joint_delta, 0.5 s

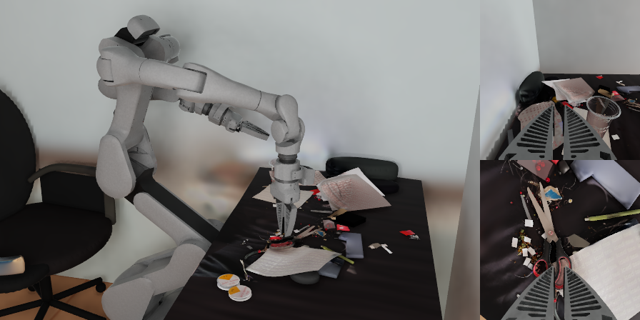R joints 21 -20 -115 -59 70 -66 31, 575 -169 60, 0 0 -100, 77 -64 0, 16. L joints 141 -4 -11 -163 -9 26 1, 353 309 208, 91 12 -40, 13 -99 0, 17. Camera 967 -1665 860, -32 88 -34, 94 34 0

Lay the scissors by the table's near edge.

R459521492547484535505499 L500500500500500500500502
